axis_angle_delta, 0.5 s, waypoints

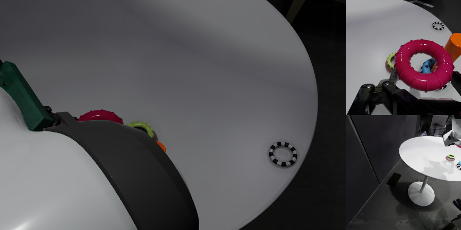R 520 -37 194, 19 -78 -60, -97 -25 2, 87. Camera 11 -14 950, 55 -19 -81, -33 -94 0

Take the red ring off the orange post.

position: 5.1 3.3 -12.0; rotation: -0.22 -0.20 0.95 7.5; gripper: 7.4
